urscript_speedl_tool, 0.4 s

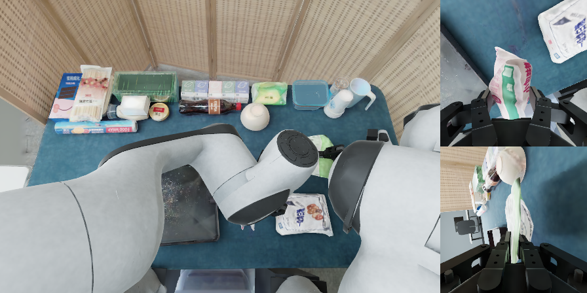R 317 720 247, -86 44 25, 42 90 -15, 7. L 93 659 81, -8 99 -14, 88 1 -47, 49. Camera 848, 0 93 36, 100 0 0

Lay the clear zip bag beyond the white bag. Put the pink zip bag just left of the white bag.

speedl(in_tool([0.000, -0.003, 0.003, 0.00, 0.00, 0.01]), a=5) # right
rq_move(254) # right
speedl(in_tool([-0.001, -0.001, 0.000, -0.01, 0.00, 0.00]), a=5) # left
rq_move(108) # left
